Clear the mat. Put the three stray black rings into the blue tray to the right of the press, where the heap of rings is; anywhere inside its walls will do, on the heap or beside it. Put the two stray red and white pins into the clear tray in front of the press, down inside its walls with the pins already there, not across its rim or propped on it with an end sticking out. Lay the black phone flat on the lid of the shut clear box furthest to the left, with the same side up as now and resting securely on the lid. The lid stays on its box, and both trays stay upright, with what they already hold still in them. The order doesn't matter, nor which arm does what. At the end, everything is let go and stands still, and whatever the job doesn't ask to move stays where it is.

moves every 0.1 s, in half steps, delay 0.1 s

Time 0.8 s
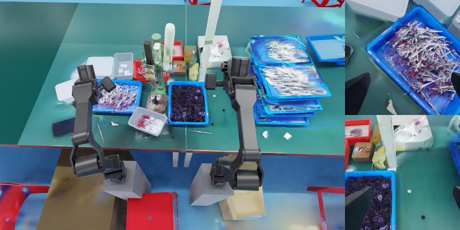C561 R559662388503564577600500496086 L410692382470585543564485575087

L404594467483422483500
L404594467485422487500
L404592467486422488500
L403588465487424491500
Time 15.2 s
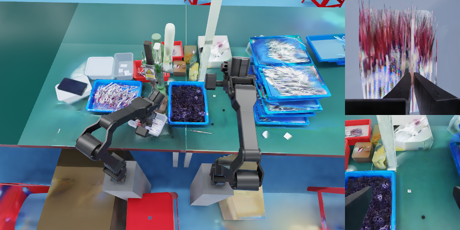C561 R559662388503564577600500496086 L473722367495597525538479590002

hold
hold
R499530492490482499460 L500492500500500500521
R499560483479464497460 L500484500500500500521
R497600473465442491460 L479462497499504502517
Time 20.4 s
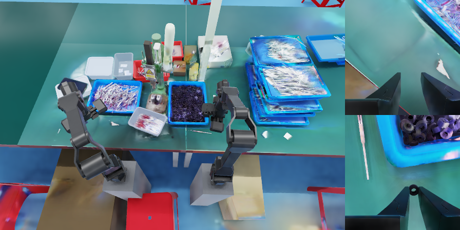C561 R557721368493600501520500598008 L406701359483596520578500563021

R434460538
R424516547
R428550549502502501492
R447560536
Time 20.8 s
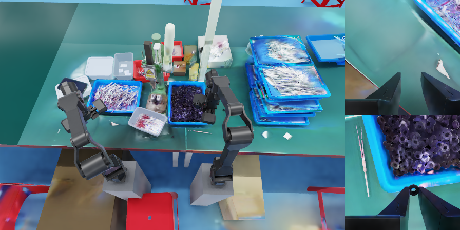C561 R543719377493600501520500598008 L406701359483596520578500563021

R463548526
R485526511
R494510500
hold
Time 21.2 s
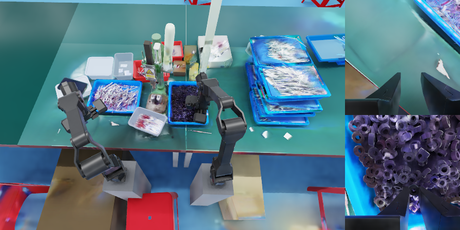C561 R539725380493600501520500598008 L406701359483597520578500563021

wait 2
R506484500500500500515
R508470499500500500515
R546462511501500498514
R582464519
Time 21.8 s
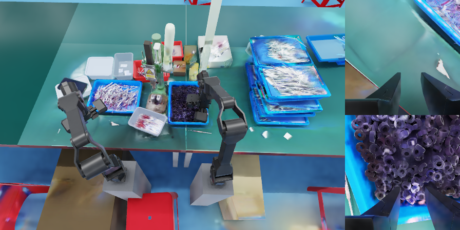C561 R541721380493600501521500598024 L406701359483597520578500563021

R615480527
R625500527501502498500
R627522529
R622530528
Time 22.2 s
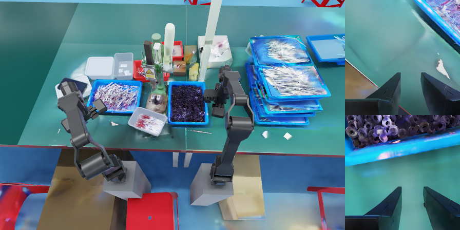C561 R567720386493600502522500598022 L406701359483597520578500563021

R582542519
R545548513
R514532505
R503512503
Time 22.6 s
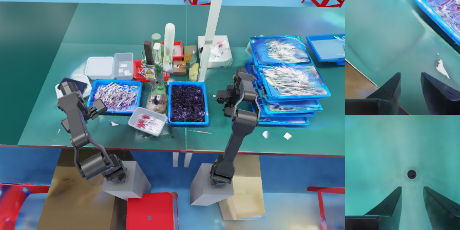C561 R578728388493600502522500598022 L406701359483597520578500563021

hold
hold
hold
hold
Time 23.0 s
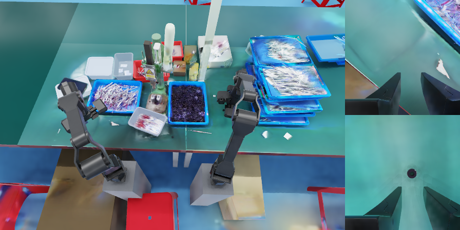C561 R578728388493600501522500598022 L406701359483597520578500563021

R489508504
R478518507
R480524504
R490526499
R497518500
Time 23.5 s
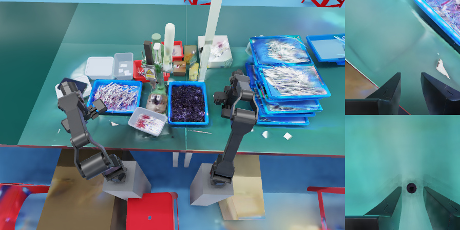C561 R575731389493600502522500598022 L406701359483597520578500563021

R499506502
hold
hold
R500500500498500499477
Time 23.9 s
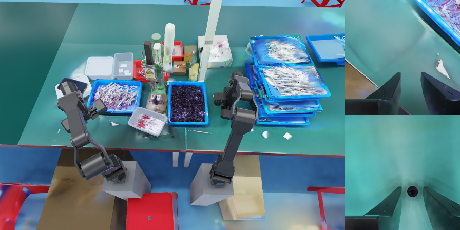C561 R575733389493600502522500598022 L406701359483597520578500563021

R500500500498500499477
R500490497501500498491
R498496499501500498492
R500498500500500500492
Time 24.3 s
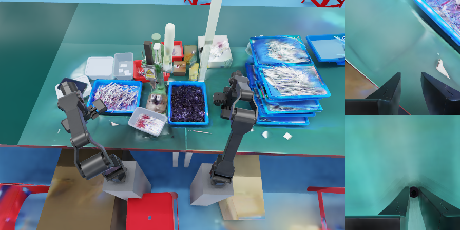C561 R575732389493600501521500598007 L406701359483597520578500563021

R500500500500500500492
R494472498
R487444494
R442432487
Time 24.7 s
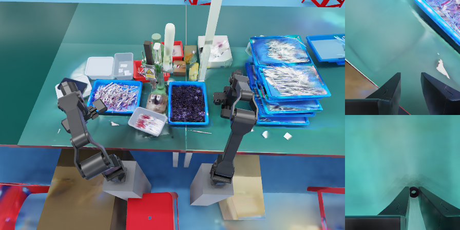C561 R574729389494600502521499598007 L406701359483597520578500563021

R402436478500502503492
R375458473
R370476469
R369498467499504502492
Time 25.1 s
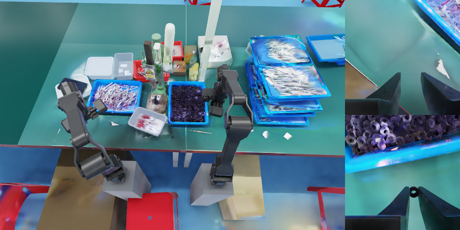C561 R555718384493600501522500598007 L406701359483597520578500563021

R371510472
R411534480
R451548492
R487534497
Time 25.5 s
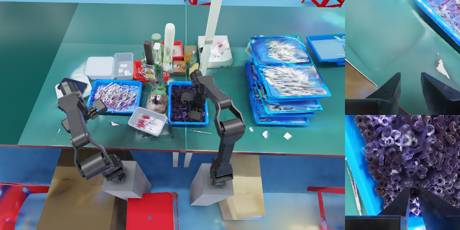C561 R533723380493600501524500597007 L406701359483597520578500563021

R496512499
hold
hold
hold
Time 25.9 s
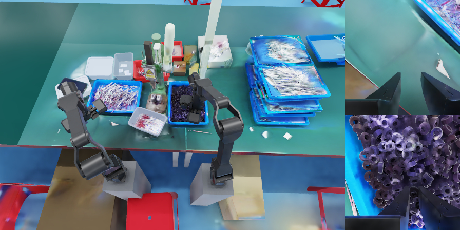C561 R532724379494600501524500597007 L406701359483597520578500563021

hold
R500484494500500500515
R499468489500502500515
R485464447500502500514
R474470405
R451490383499502502500
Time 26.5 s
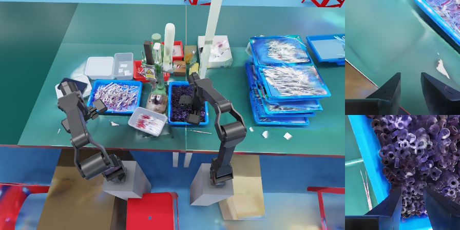C561 R530719373494600502524500597022 L406701359483597520578500563021

R437504381
R409520404
R389530432499504502500
R413544466
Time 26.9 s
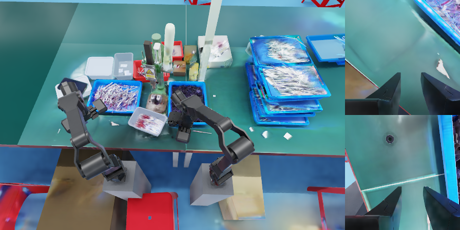C561 R515720352494600501525500597022 L406701359483597520578500563021

R447554485
R480536498
R494512498
hold
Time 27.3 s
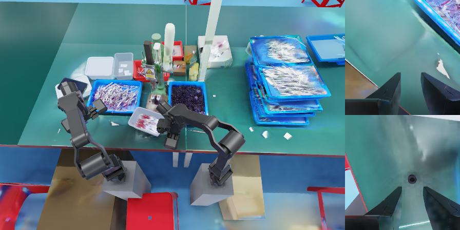C561 R505728349494600502527500596022 L406701359483597520578500563021

hold
hold
hold
R495510503
R486520507
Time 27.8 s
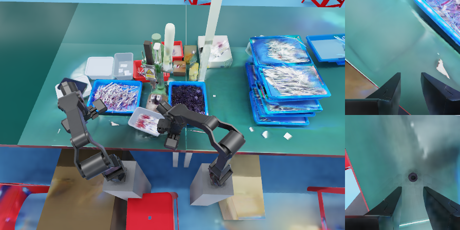C561 R506728349494600501527500596022 L406701359483597520578500563021

R488524505
R493522502
R497512500
R500506500
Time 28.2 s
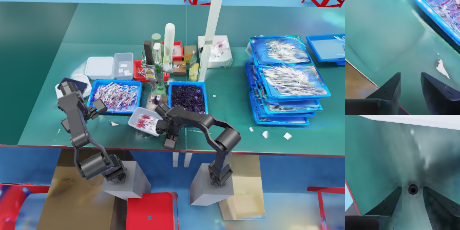C561 R504732349494600502527500596022 L406701359483597520578500563021

hold
hold
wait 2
R500500500500500500477
R500500500500500500477
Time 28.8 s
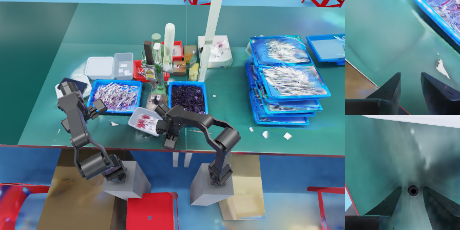C561 R504732349494600502527500596009 L406701359483597520578500563021

R500500500500500500491
R500500500500500500492
R500500500500500500492
R500500500500500500492
R502472501
R503444503499504502492
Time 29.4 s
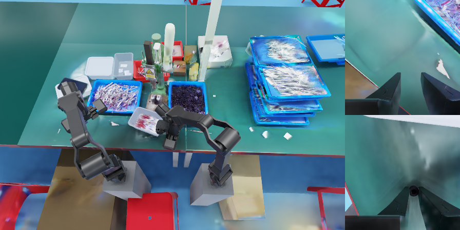C561 R504732350494600502527500596008 L406701359483597520578500563021

R522426535503530508492
R542424564505556512492
R558452588508576515492
R563482595510582516492
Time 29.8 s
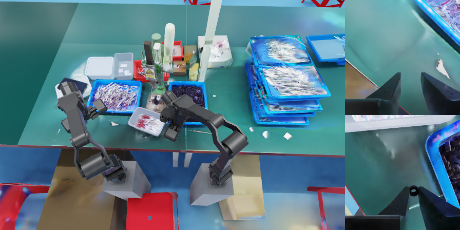C561 R510719358491599506551500586008 L406701359483597520578500563021

R564508596511582515492
R563516595512582513492
R547528571510560506492
R533536547507540504492
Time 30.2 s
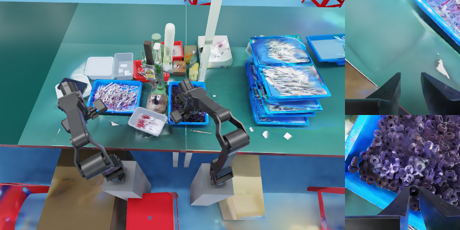C561 R523721378490597522592500540008 L406701359483597520578500563021

R513526519503516503492
R505508507502506501492
hold
hold
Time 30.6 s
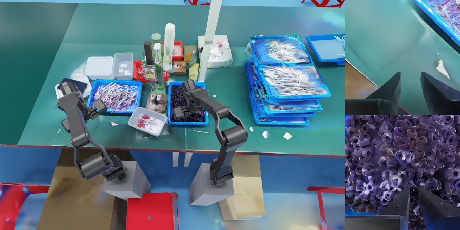C561 R525725381491597524594500534008 L406701359483597520578500563021

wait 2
R504492493498492499514
R509484484497484497510
R522470466497462492509
R531458453495444488495
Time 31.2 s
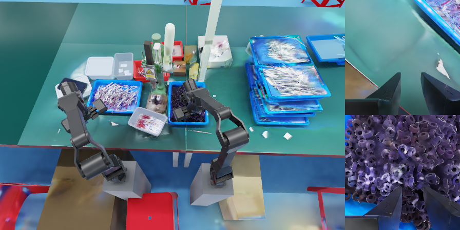C561 R527721378491597521589499545014 L406701359483597520578500563021

R539454441495428485500
R541456435495422482500
R544472432497420479500
R544486432500420479500
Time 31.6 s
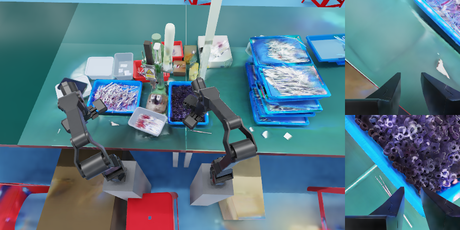C561 R535712365492599512553494585017 L406701359483597520578500563021

R538534445500434484500
R530576460502448489500
R516584479501474493500
R505568494503490497500
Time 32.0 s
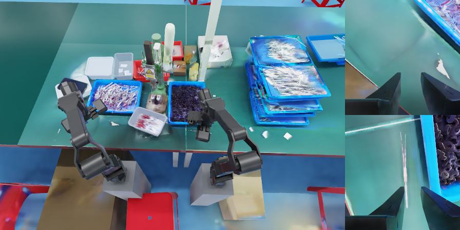C561 R541723356495599510517491598017 L406701359483597520578500563021

R500534500
R501512498
hold
hold
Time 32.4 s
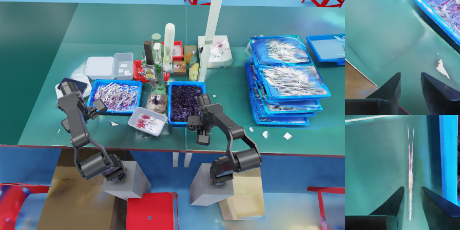C561 R541727356495599511518490598017 L406701359483597520578500563021

hold
hold
R500504500
R500508500
R500510503
